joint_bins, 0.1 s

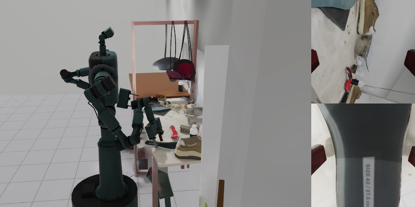R joints 122 -86 22 107 14 -116 -81, 320 -223 19, 27 -14 -95, -48 -88 -1, 85. L joints -9 -94 127 -145 -5 -10 -57, 219 306 119, 96 -18 -20, 23 13 96, 86. Camera 79 -1766 855, 13 93 -34, 99 -14 0

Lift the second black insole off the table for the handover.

128 128 128 127 128 129 128 251 128 128 128 128 128 128 128 255
